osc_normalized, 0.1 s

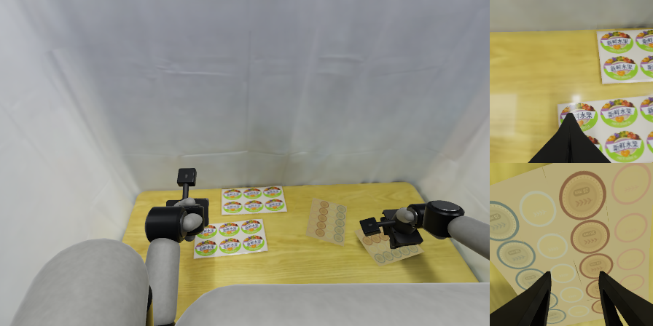R 411 -370 14, 2 -8 -100, 100 1 2, 41. L 446 210 135, 65 0 -76, 1 -100 0, 0. Base. Camera 63 64 704, 70 1 -71, 0 -100 -1

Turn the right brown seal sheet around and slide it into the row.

[-0.023, 0.006, 0.001, -0.026, -0.002, 0.161, 0.06, 0.000, 0.000, 0.000, 0.000, 0.000, 0.000, 1.00, 0.000, 0.000, 0.000]
